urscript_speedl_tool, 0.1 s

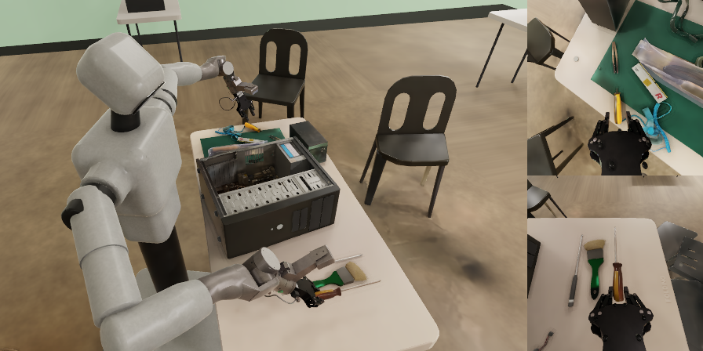R 146 897 535, 63 76 17, 24 2 -97, 25. L -77 880 1512, 41 90 -13, -65 20 -73, 38. Camera 959, -1 64 77, 100 1 0

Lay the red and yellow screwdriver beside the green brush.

speedl(in_tool([-0.013, 0.019, 0.011, -0.08, 0.00, -0.04]), a=5) # right
rq_move(255) # right
speedl(in_tool([-0.027, -0.007, -0.001, 0.00, -0.04, 0.08]), a=5) # left
rq_move(117) # left
